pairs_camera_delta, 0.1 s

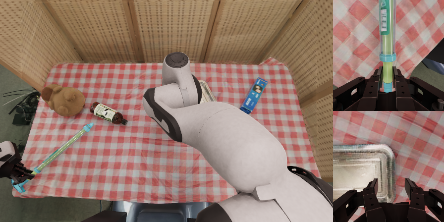R 23 -32 836, -2 36 93, -94 32 -15, 48. L -583 268 765, 19 51 84, 66 56 -49, 17. Camera 884, 0 -36 -93

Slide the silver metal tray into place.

R: position x=-9 y=-6 z=+21 rotation rx=+0.2 ry=+0.7 rz=-0.5 grip=-1 | L: position x=-13 y=+4 z=+23 rotation rx=-1.2 ry=-0.1 rz=+0.0 grip=-17
